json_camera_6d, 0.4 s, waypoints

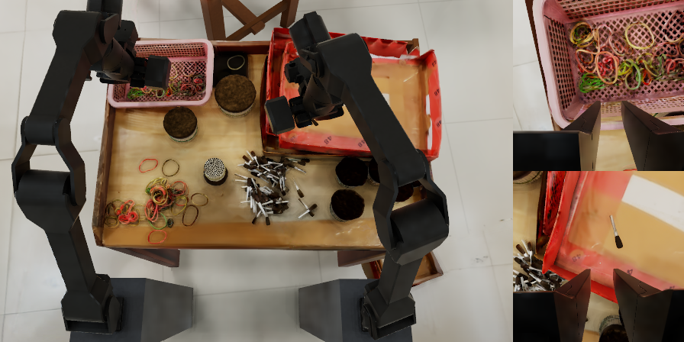R 109 -104 820, -3 22 97, 95 -29 10, 19. L -261 -192 875, 3 9 100, 99 13 -4, 18. Camera 882, 2 -30 -95
{"right": {"position": [0.109, -0.104, 0.820], "rotation": [-0.301, -0.931, 0.205, 0.953, -0.288, 0.095], "gripper": 0.019}, "left": {"position": [-0.261, -0.192, 0.875], "rotation": [0.132, -0.987, 0.088, 0.991, 0.129, -0.037], "gripper": 0.018}}

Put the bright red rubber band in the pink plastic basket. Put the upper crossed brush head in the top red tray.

{"right": {"position": [0.106, -0.015, 0.789], "rotation": [0.349, -0.899, 0.263, 0.937, 0.342, -0.076], "gripper": 0.023}, "left": {"position": [-0.258, -0.118, 0.845], "rotation": [0.493, -0.852, 0.177, 0.870, 0.480, -0.116], "gripper": 0.017}}
